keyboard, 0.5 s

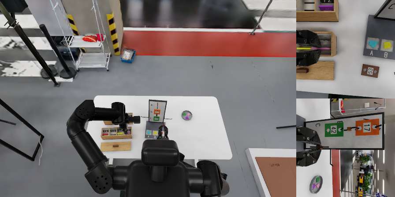R 117 1160 541, 8 16 98, 100 0 -8, 10. L -166 1227 528, 6 100 1, 5 0 -100, 5. Camera 1324, 0 82 57, 100 0 0

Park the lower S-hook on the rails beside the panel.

R> d44 r3 w18 x10 L> d3 f14 j3 x5
